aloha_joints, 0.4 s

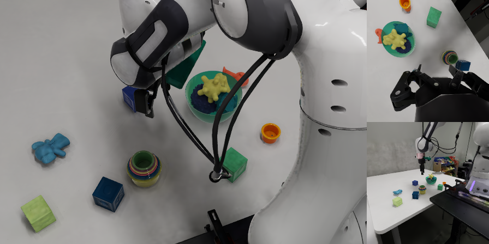R joints -5 24 15 -128 -15 146 -23, 515 89 179, -7 -5 -100, -71 71 1, 88. Camera -180 300 1135, 53 -21 -82, -37 -93 0
[-0.087, 0.417, 0.257, -2.237, -0.255, 2.550, -0.405, 1.00]

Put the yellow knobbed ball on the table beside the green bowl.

[-0.280, 0.528, 0.237, -2.083, -0.299, 2.483, -0.900, 1.00]
